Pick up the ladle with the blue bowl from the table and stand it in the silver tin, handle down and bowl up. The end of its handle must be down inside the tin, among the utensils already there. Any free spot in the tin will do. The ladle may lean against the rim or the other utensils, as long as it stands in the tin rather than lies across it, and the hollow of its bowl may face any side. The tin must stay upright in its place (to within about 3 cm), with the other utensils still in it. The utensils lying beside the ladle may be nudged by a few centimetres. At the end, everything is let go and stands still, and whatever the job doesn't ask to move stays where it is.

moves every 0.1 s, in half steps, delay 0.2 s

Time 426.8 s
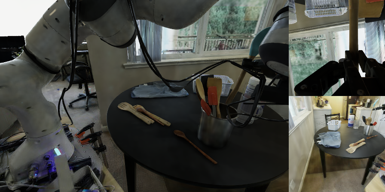C526 R594533378509528596401489512018e478493353

R496498502
R494500501
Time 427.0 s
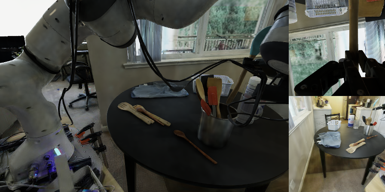C526 R594533378509528596401489512018e478493353

R494500501
R494500501
R494500501
R494500501
R494500501
R494500501
R496500502
R496498502
R496498502
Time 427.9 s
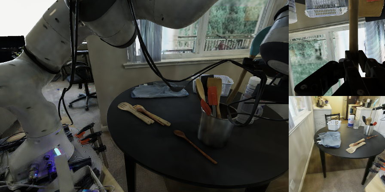C526 R594533378509528596401489512018e478493353

R496496502
R496496502
hold
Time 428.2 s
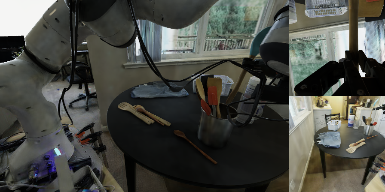C526 R594533379509528596401489512018e477493353

hold
hold
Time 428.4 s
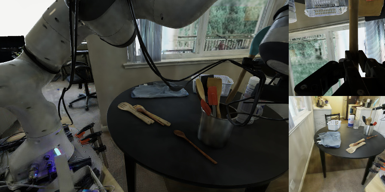C526 R593532379509527596401489512018e477493353

R498504498
R500504498
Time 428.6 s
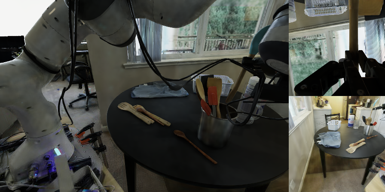C526 R593532379509527596401489512018e477493353

hold
hold
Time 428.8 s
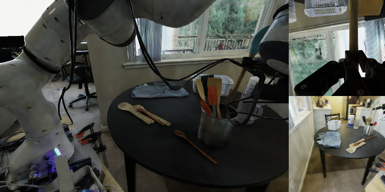C526 R593533379509527596401489512018e477493353

hold
R497514506496500498490
R495526512492500495490
R492552525483500492490
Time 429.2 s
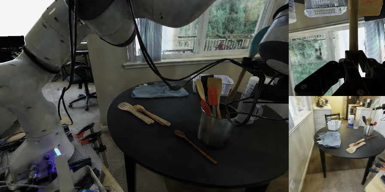C526 R593533379509528596401489512018e477493353

R489572533477502490490
R488594539473504487490
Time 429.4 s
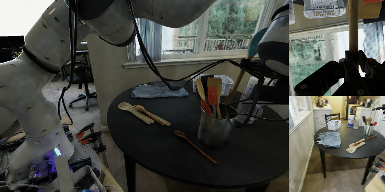C526 R592536380507530595401490511018e477492355

R488608539473504487490
R489618527479504490490
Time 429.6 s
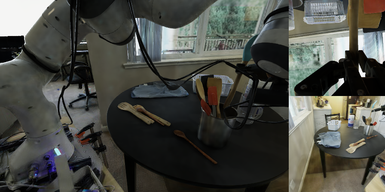C526 R591542383508536593401494511018e476491358

R493622513487504491490
R498614498493504493490
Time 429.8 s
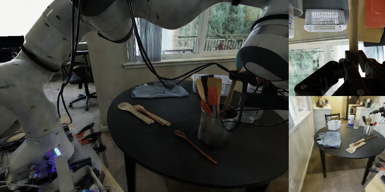C526 R590551387508542590401497511018e475490362

R505608490496504496490
R511592489496504498490
